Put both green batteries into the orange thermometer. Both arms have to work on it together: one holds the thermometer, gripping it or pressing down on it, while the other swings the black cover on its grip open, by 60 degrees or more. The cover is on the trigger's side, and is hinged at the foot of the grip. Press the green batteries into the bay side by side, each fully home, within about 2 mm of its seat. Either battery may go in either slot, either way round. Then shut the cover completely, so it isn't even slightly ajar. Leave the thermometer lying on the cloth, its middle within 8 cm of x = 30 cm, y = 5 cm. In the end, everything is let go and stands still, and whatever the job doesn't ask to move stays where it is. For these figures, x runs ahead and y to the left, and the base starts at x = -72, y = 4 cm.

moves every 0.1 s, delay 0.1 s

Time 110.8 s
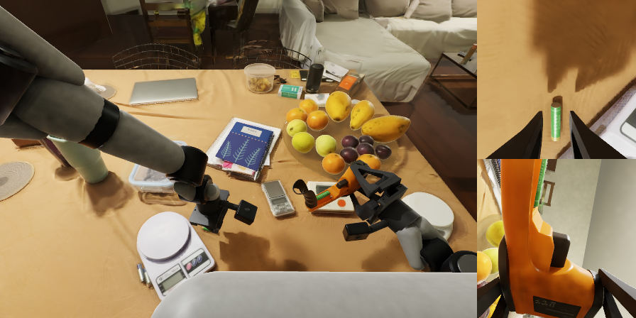C545 R566603340450499587480403488072e584600216 L487642326510599496472498404023e446520296

Re480509504 L497506504e494509500
L498504504e494507499
L497502501
L498501500
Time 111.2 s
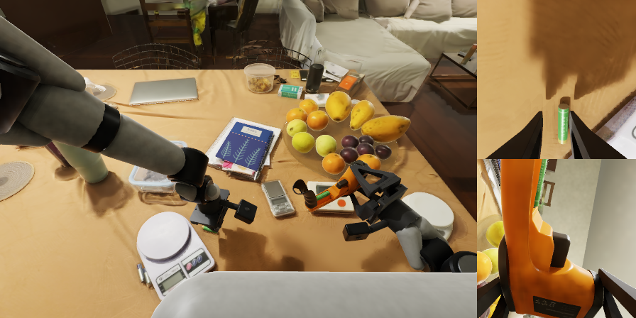C545 R566603340450499587480403488072e580602216 L487643328509600497472500404023e445522296

L498501500
L497501500
L497501500
L498500500
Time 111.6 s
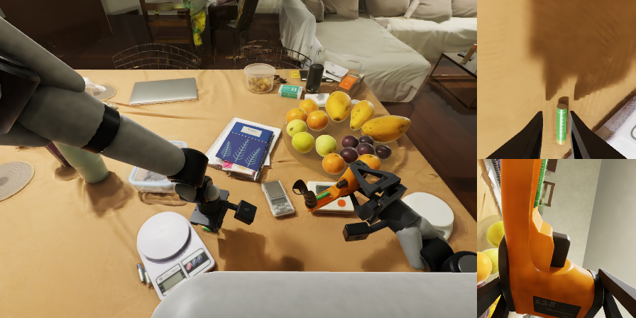C545 R566603340450499586480403488072e580602217 L487643328509600497472500404023e445522296

hold
hold
hold
L499503498
L498506496500501500500
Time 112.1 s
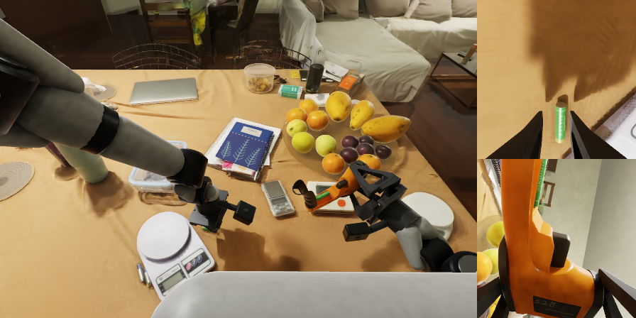C545 R566603340450499586480403488072e579603217 L487643327509600497472500404023e445522296

L498507498
Re488504503 L499508500
Re488505503 L499505502
R500498501 L501501501
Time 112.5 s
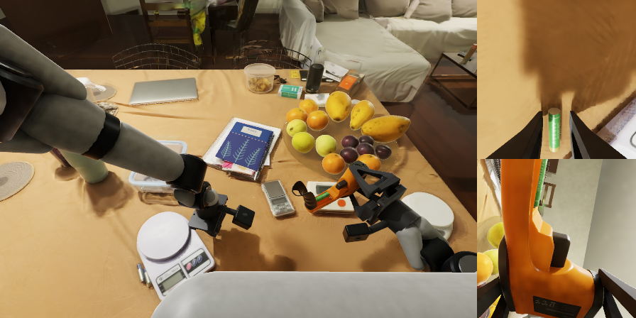C545 R565603340449500586480403488072e578603217 L486646326509600496472499404023e445524296

L501499502501501500477
L501499502501501500477
L501499502501501500491
L501499502501501500492e497501499
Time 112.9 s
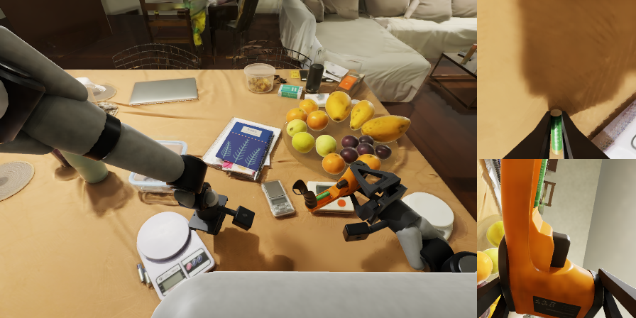C545 R566603340450500587480403488072e577604217 L486646326509600496472499404009e445524296

L501499502501500500492e497501499
L499485500
L499470499
L499463503
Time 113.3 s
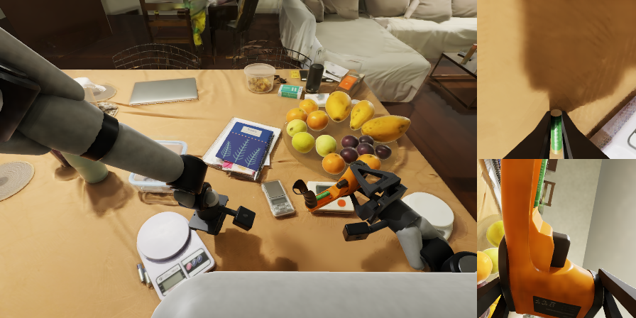C545 R566603340450499587480403488072e576604218 L487644325509600496471499404009e444523295

Re490504504 L497462505501498500492
Re487505505 L499461503500497499492
R502498501 L499460504501497499492e489476480
L499460504501496499492e488478479
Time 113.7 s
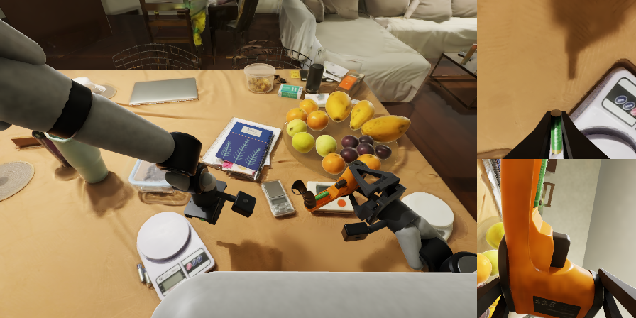C545 R565603340450499586480403488072e574605218 L486630325510599496473499404009e441512289

L500460504501496499492
Re488504505 L500459504501495499492
Re486504506 L507460507502492498492
L512462510502489497492
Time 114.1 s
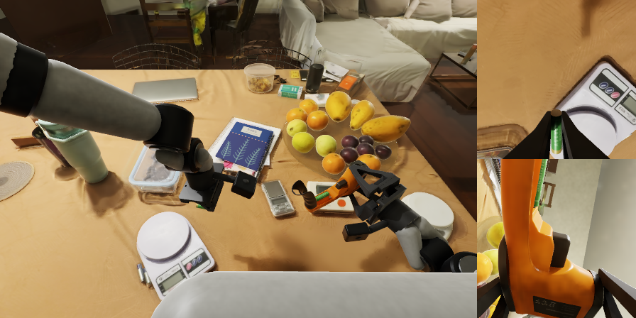C545 R565603340449500586480403488072e572606219 L487615326511599497479499402009e439504282

L513468508501490497492
R485504500 L517476509501489496492
R471507500e477503497 L522482511501486495492
R472503499e478503497 L519487510501489496492
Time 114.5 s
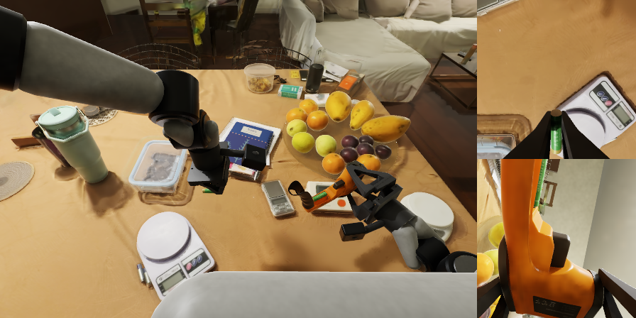C545 R562604340449501586479403488072e569606219 L493604330516599501497502400009e439501280

R477505498 L520492506500490496492
R471506499 L522490509500486496492
R472502498 L520490509500490496492
R477503499 L519491510501490496492e501510512
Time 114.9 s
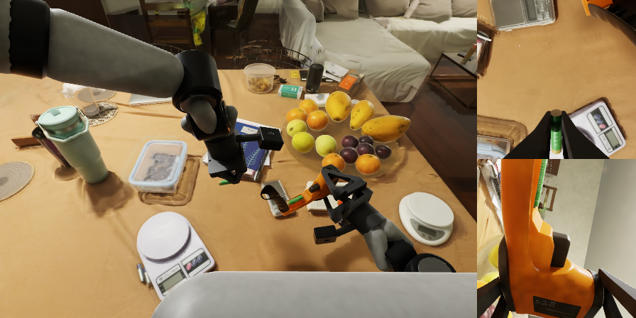C545 R550607340449501586479403489072e563607218 L502600333522597505513502401009e440502283

R471505500 L520490511500486496492e502513514
R472501498 L519492508500489496492
R492499499e505497496 L521491509500489496492
R501497501e510498497 L524489512500484495492
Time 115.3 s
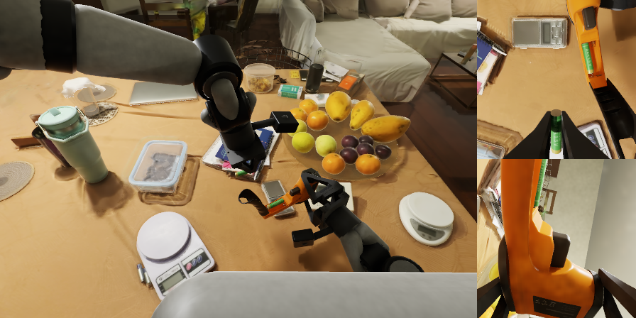C545 R541610340450501586479403489072e560607216 L510596337526596510530502405009e442506288

R497497499 L532495504501487495492
R497496500 L533507489500491497492
R498495501 L526510486499494498492
R498495501 L521512485499498498492
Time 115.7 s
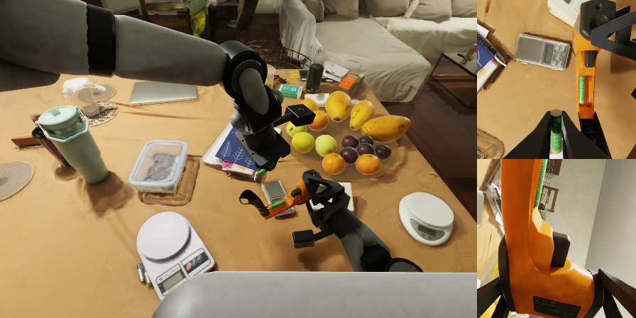C545 R541611339450502587478403489072e562606215 L521596337528595515546501411009e446510294

R499496500 L517513485e513497505
R500497500e508498499 L515515482e515493503
R500497500e509498499 L514507488
L510499499503499499492
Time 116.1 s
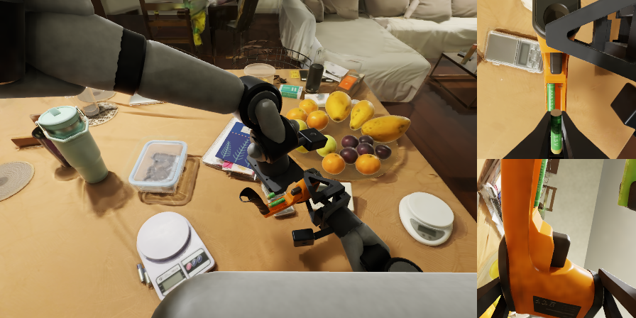C545 R541610340450500587480403489072e563606215 L526603329528595513547498412009e451511297

L505503498e512490500
L503507499e514487499
L504504502
L506500504
